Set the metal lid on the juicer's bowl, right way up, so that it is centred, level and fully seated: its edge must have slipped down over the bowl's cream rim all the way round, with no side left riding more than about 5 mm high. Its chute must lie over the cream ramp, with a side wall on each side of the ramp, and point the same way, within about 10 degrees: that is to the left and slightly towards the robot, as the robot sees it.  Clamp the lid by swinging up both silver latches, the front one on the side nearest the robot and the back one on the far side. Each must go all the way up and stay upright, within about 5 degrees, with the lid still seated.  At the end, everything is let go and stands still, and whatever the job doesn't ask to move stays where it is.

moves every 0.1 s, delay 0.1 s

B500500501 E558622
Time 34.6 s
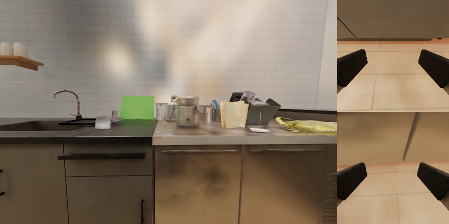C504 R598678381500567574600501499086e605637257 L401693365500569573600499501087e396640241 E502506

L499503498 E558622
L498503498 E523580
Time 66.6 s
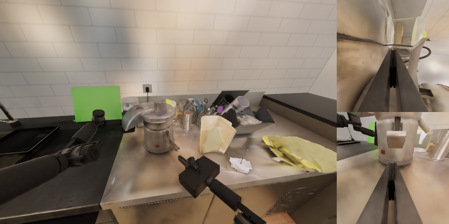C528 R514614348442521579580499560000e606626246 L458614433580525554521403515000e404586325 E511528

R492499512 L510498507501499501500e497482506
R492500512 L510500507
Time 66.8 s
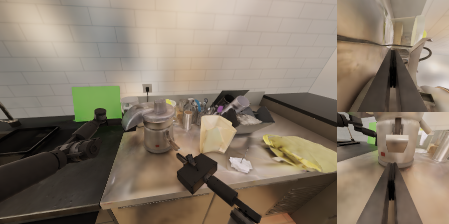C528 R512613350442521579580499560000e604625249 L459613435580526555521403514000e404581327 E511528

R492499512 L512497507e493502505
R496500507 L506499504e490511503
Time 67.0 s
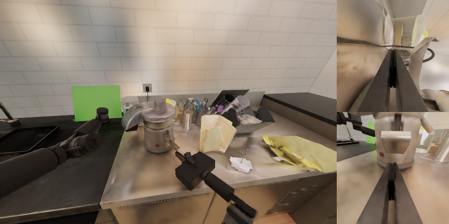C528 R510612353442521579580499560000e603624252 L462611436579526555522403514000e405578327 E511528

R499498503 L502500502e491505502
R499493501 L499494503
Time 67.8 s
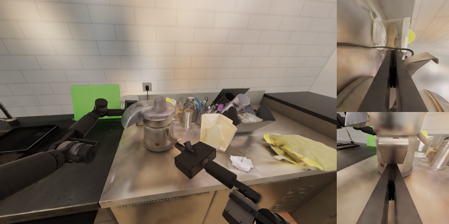C528 R510597355442523578580500559000e601617262 L462595438579526556522403514000e401581327 E511528

R491474514e495479527 L509478486
R489478515e495479526 L510481484
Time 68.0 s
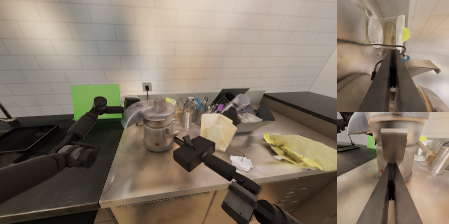C528 R508591357442522578580500560000e600613267 L464590435579526556522403514000e400585326 E511528

R490483516 L511485483
R490487516 L511490483
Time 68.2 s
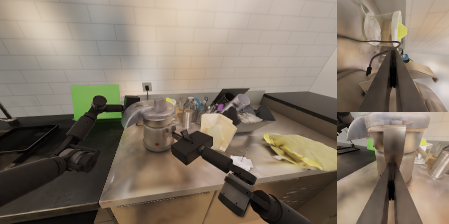C528 R506587361442522578580500560000e599608272 L466586432579526556522403514000e401588325 E511528

R493492511 L508495489
R497497505 L504499494
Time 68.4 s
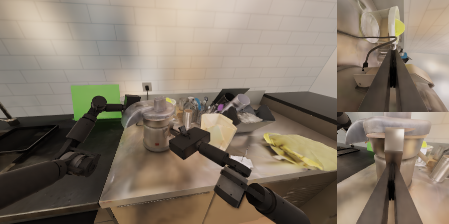C528 R504584364442521578580500560000e598606274 L467584429579526556522403514000e401590324 E511528

R498499503 L503499495
R498499503e501496506 L503499496
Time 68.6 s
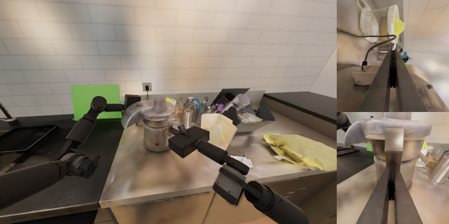C528 R503584365442521578580500560000e597605275 L468583428579526556522403514000e401591323 E511528

R498500503e502496506 L503500497
R499499502 L503500497
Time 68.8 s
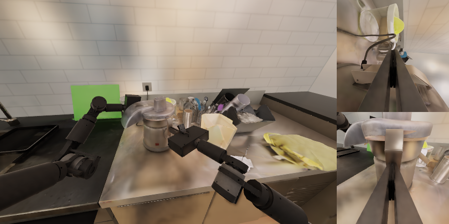C528 R503583365442521578580500560000e597604276 L468583427579526556522403514000e401592323 E511528

R499499502 L502500497
R499499502 L502500497
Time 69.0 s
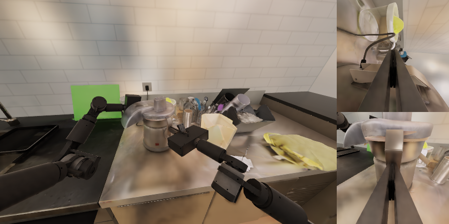C528 R503583366442521578580500560000e597603276 L469582427579526556522403513000e401592323 E511528

R499500502 L502500497
R499500502 L502499497
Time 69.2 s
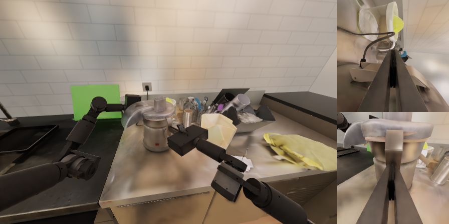C528 R502583366442521578580500560000e597603276 L469582426579526556522403513000e401593323 E511528

R499500503 L502500497
R499500503 L502500498
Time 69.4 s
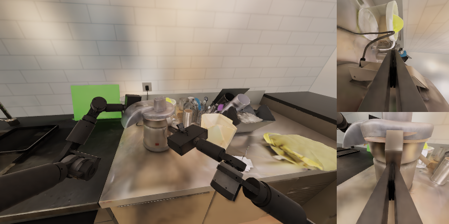C528 R502583366442521578580500560000e597603276 L469582426579526556522403513000e401593323 E511528

R499500502 L502500498
R498499502 L502500497
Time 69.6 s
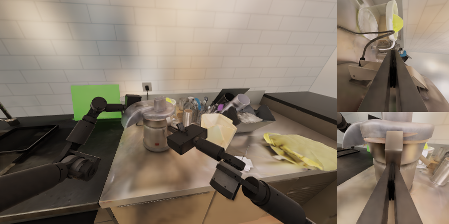C528 R502583367441521578580500560000e597602277 L470582425579526556522403513000e401593323 E511528

R499499502 L502500497
R499500501 L502500498
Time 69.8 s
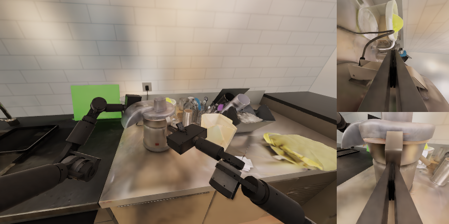C528 R502583367442521578580500560000e596602277 L470582425579526556522403513000e401594322 E511528

L502500498
L502500498
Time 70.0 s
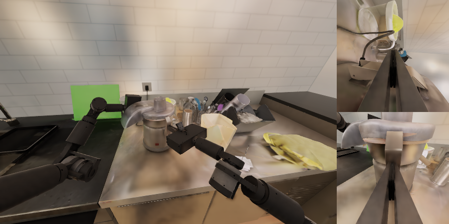C528 R501583367442521578580500560000e596602277 L469582425578526557522403513000e401594322 E511528

L502501498
L502501498
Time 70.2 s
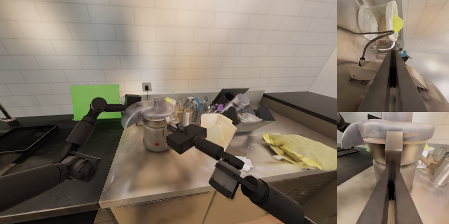C528 R501583367442521578580500560000e596602277 L469582425578526557522403513000e401593322 E511528

L502500498
L502500498
L502501498
L503501498
L502500498
R510490486 L487488505498501499500
R520478472500501499500 L473476512497502498500
R518483479500501499540 L476477510499501499540
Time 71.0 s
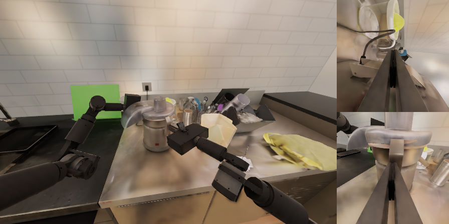C528 R503579363441521578580499560000e598602277 L467580426580526554522404515000e400590324 E511529

R511492490500501500540 L484487504500500499540
R508495494500501500540 L488492500500500500540
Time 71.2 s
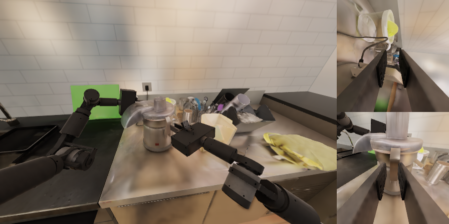C528 R506575359442520579580499559029e600601277 L462574428580525554520403515030e397585326 E511529

R508494493500500500540 L488492500500500500540
R508493493500500500533 L488492501500500500533
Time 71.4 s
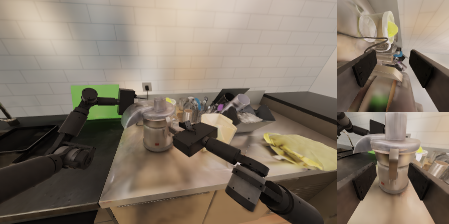C528 R508574358442521579581499559063e601601277 L460573427580526554521403515064e396584326 E511529

R508494494500500500512 L488492501500500500513
R507494494 L489493501
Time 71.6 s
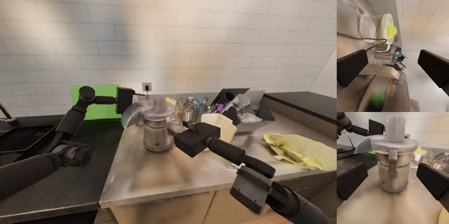C528 R510573357442521579581499559084e602601277 L458572428580526554521403515085e395583326 E511529

R507495495e499504498 L490494501
R504497497e496505497 L493496500
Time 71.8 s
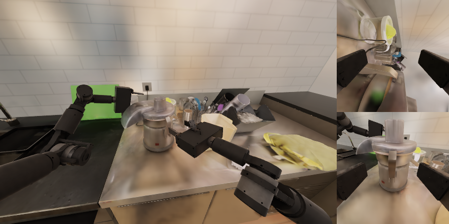C528 R512571356443520579581499559085e603601277 L455570428580526554521403515086e394581326 E511529

R516489492 L480487495
R530479487 L466478490
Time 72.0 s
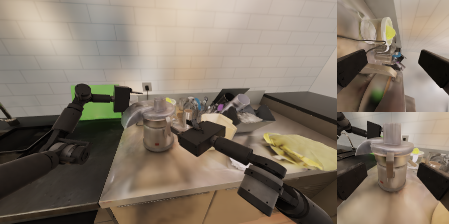C528 R513570354442521579581499559085e604601277 L453569428580526554521403515086e392580326 E511529

R521486493 L477485493
R505497498e499502499 L494496498
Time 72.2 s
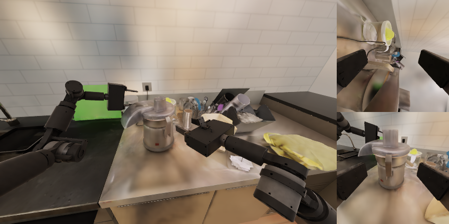C528 R519565352442520579581499559085e607600277 L446565426580526554521403515086e389579326 E511529

Re496503499
hold
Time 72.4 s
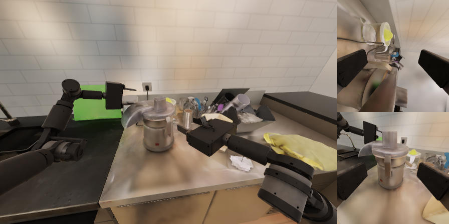C528 R520565352442520579581499559085e607600277 L445563426580525554521403514086e388578326 E511529

hold
hold
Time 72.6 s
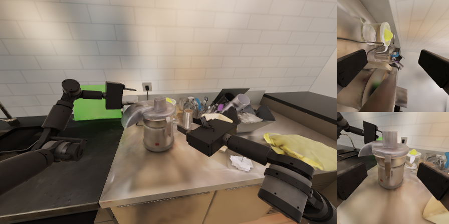C528 R520565352442521579581499559085e607600277 L445563426580525554521403514086e388578326 E511529

hold
hold
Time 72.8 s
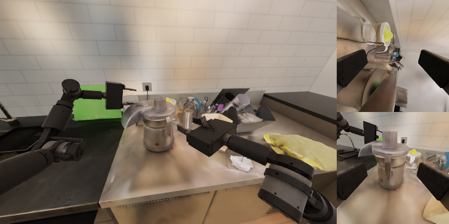C528 R520565352442521579581499559085e607600277 L445563426580525554521403515086e388578326 E511529

hold
hold
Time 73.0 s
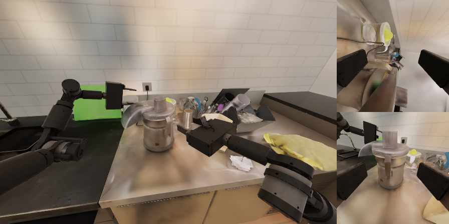C528 R520565352442521579581499559085e607600277 L445563426580525554521403515086e388578326 E511529

hold
hold
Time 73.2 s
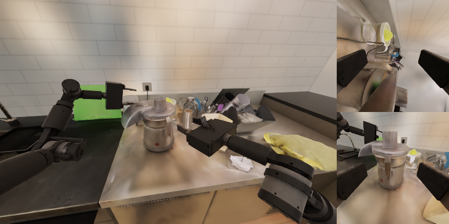C528 R520565352442521579581499559085e607600277 L445563426580525554521403515086e388578326 E511529

hold
hold
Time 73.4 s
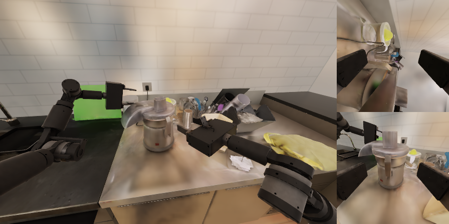C528 R520565352442521579581499559085e607600277 L445563426580525554521403515086e388578326 E511529

hold
hold
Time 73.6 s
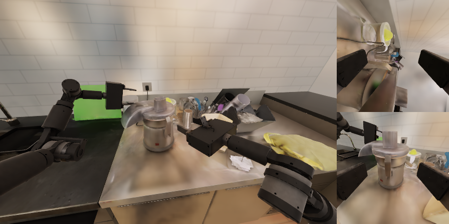C528 R520565352442521579581499559085e607600277 L445563426580525554521403515086e388578326 E511529

done
